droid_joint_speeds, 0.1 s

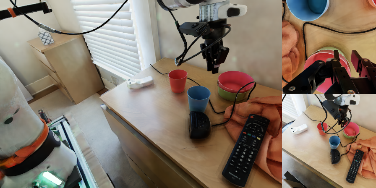R joints 24 31 -33 -107 10 130 11, 612 -106 113, -9 -15 -98, 41 90 -17, 28. Camera 136 -391 441, 38 70 -61, 79 -58 -18

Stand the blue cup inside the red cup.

[0.08, -0.31, -0.06, -0.42, -0.15, 0.19, 0.08, 0.60]
